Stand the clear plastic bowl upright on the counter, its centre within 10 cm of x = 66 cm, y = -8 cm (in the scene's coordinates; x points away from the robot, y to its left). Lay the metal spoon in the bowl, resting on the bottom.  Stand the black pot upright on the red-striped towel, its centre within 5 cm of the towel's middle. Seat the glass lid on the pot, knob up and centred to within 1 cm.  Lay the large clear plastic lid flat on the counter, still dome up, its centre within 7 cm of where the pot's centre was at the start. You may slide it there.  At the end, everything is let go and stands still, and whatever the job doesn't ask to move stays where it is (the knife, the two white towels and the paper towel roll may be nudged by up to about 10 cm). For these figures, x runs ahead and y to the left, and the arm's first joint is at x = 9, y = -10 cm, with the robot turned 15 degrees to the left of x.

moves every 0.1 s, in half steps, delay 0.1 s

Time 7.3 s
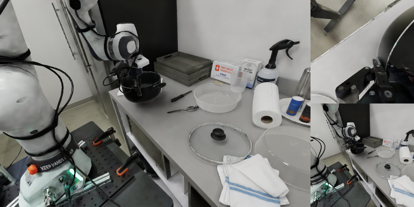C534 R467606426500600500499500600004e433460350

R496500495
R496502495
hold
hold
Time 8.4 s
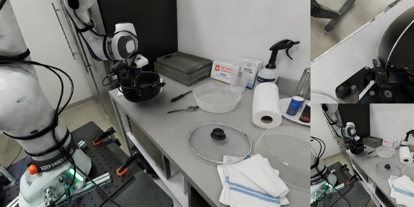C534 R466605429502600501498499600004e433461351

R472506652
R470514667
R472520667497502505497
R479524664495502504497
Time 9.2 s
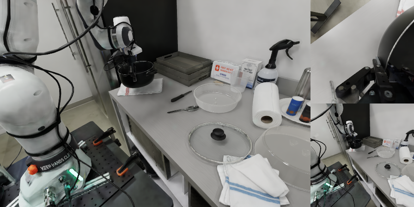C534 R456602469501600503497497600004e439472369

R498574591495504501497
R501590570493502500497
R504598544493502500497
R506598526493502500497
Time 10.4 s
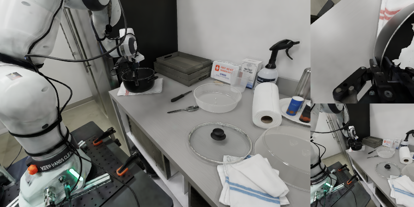C534 R455616483500600503498497600024e443486383

R499546490494502499524
R498550483491502499516
R498550483491500499507
R498542487493500500500
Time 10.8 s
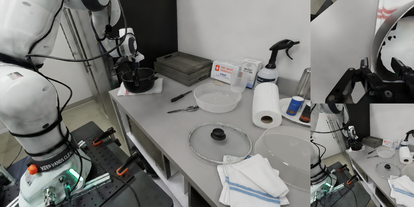C534 R456619482501600502498498600048e442487384

R499526495
R501508503
R501496505
R502492504
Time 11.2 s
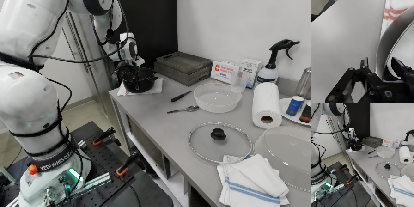C534 R455623482501600500499500600048e442490386

R500492500
R499496495
R497498494
R497498494
R499498495
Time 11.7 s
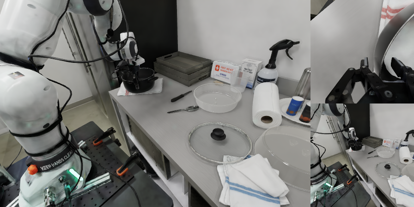C534 R456622482501600500499500600048e442490386

R499498495
R500496496
R499496497
R499496497
R499496497
R499496497
R499496497
hold
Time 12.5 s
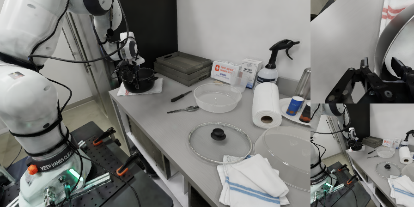C534 R456622482501600500499500600048e442490386

hold
hold
R498502496
R498502496
hold
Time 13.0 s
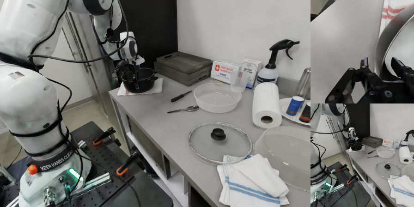C534 R455622482501600500498500600048e442489385

hold
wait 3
R501476503
R501452503
R500408500
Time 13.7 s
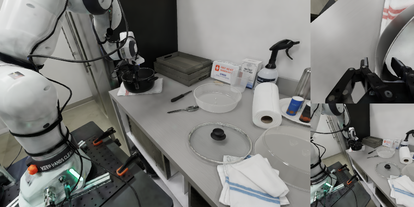C534 R456620482501600500498500600048e442487384

R498372496
R503356483
R513356470
R537392436500494504500
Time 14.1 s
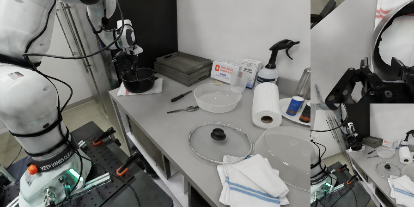C534 R457601482502600500500499600048e439480378

R560430408500494504500
R587472375500492504528
R602498353498492503528
R609508348501490503525
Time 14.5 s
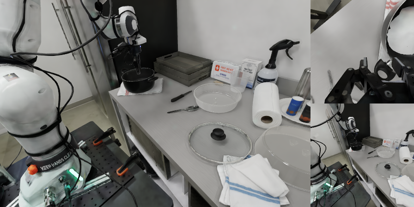C534 R466593470502600499499501600055e438472369

R612510348503490502516
R610508351505488503508
R610506354506488501500
R609504355506488501500
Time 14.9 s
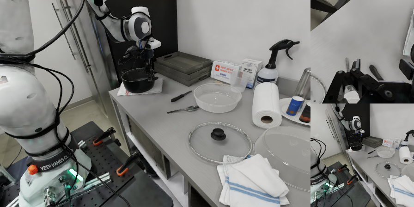C534 R486595443500600497496503600076e440465357

R610504358507488500500
R611504361507488500500
R614504363507488500500
R616504364505486499500
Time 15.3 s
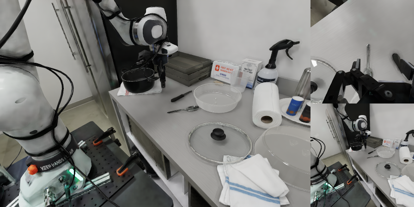C534 R503597420499600498493502600076e441463349

R617504367505486499500
R619504368505486499500
R620506369505488499500
R625506369506488497500
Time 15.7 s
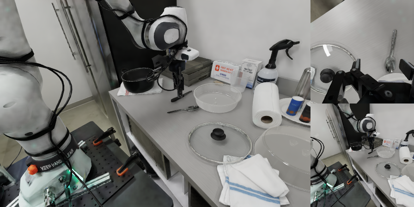C534 R518598400499600498489502599076e444462343

R626508370506488497500
R628514375505490499500
R632518380505490499500
R627536398505490499500
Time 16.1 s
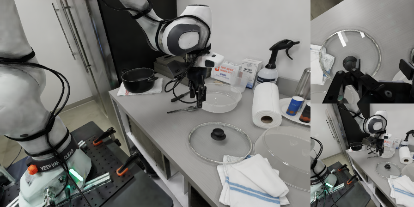C534 R536598374500600499487501599076e448463338

R618550412503492499500
R595570440503492499500
R579582463503494499500
R560580489504494498500
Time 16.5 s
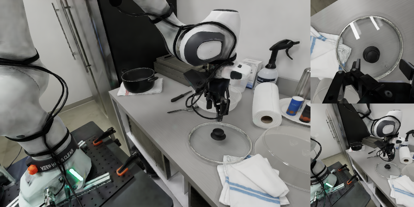C534 R547604360499600499485501599076e456467336

R549572503504494498500
R541550510504494498500
R536530509504494498500
R534516508503494495500
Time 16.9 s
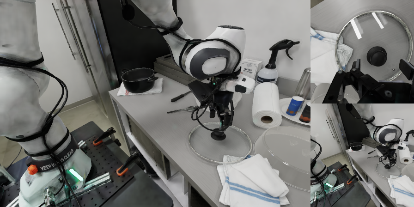C534 R548612359498600499485501599076e462471336

R534508508503494495500
R533508507503496495500
R531508506502496497500
R525510505
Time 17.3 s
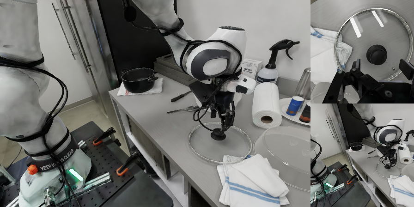C534 R550612359500600500484500599076e463472337

R519510504
R511508502
R504504500
hold
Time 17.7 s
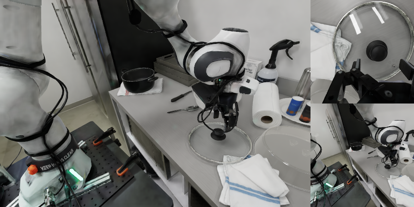C534 R553613360500600500483500599076e464473337

R497498501
R497496501
R496496500
R496496500
R496496500
R496496500
R496496500
R496496500
R496496500
R496496500
R496496500
R496498500
R496498500
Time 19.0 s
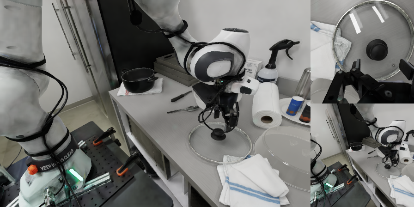C534 R553613360500600500483500599076e465474337

R494500499
R494500499
R497500498
hold
hold
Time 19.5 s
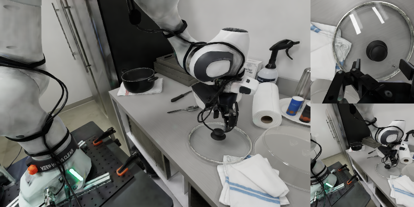C534 R553613360500600500483500599076e464473337

hold
R497518505494500499500
R494538510489500496500
R494552510483500493500
R499564509480500491500
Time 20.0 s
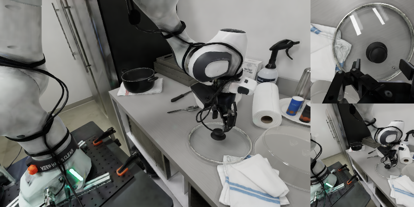C534 R551614360500600498483502599076e464474339

R504564505485500494500
R510560499490500494500
R515550495493500496500
R518542492495500497500
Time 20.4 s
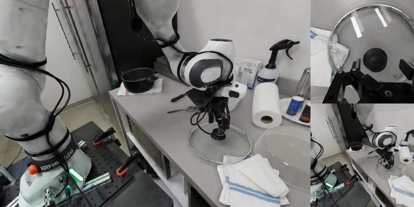C534 R549622361502600492483509598076e466476343

R519530495
R522522499
R522518501
R522516501
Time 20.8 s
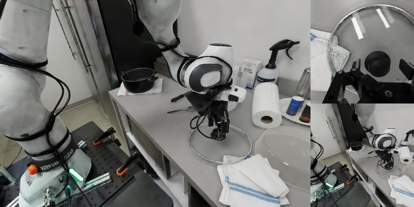C534 R549624361502600491484509598076e467478344

R521516503
R521516503
R518516501
R513512501
R507508500
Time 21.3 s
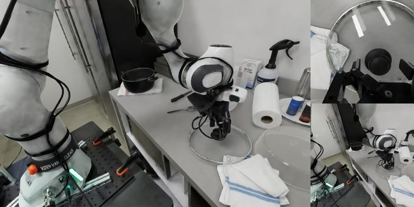C534 R551626361503599490483510598076e468479344

hold
hold
R498494499
R498494499
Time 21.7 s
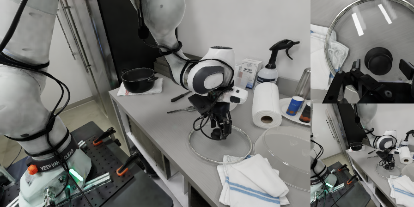C534 R552626361504599490483511598076e469480345

R497496498
R497496498
R497496498
R497496498
R496496500
R496496500
R496496500
R496496500
R496496500
R496498500
R494498499
R494500499
R496500500
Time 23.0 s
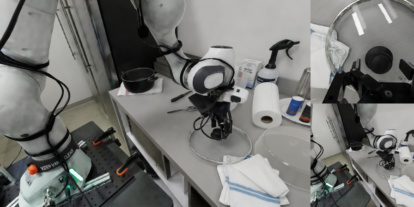C534 R552626361504599490484511598076e469480344

hold
hold
hold
hold
R499500502500498500460
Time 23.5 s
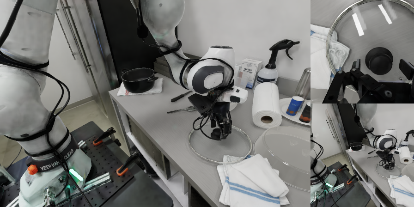C534 R552626361504599490484511598076e469480344

R499500502500498500460
R500500500500498500460
R500500500500500500460
R500500500500500500460
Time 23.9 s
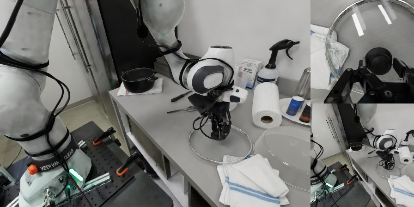C534 R552626361504599490483511598046e469480344

R500500500500500500460
R500500500500500500460
R500500500500500500460
hold
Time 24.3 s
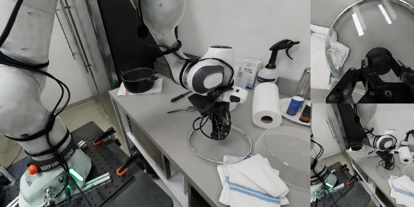C534 R552626361504599490483511598046e468479344

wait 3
R500476500
R500452500
R500404500
R500360500
R490328517503496499490
R475316534
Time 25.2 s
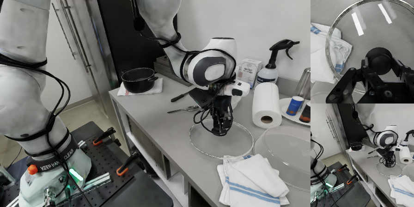C534 R552614361503599489483511598046e463474342

R445344575504494500490
R421378609504492500490
R400422641503492502490
R389454660505494503490
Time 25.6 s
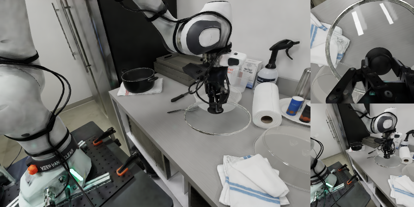C534 R544594373504600491478510597046e451465341

R388470664505494503490
R392476662506496501490
R398474660506496501490
R400472660506496501490
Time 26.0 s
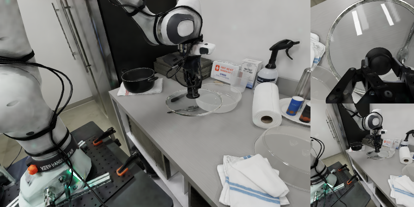C534 R527593398503600493471508596046e444463345

R399468661506496501490
R400468664508496502490
R402466668507496504490
R408466671507496504490
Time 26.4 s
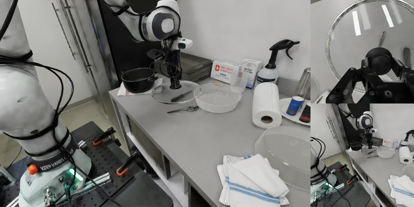C534 R510591420503600495466505594046e440462350

R410470674507496504490
R412476680507496504490
R411482682506496506490
R410486686504498505490
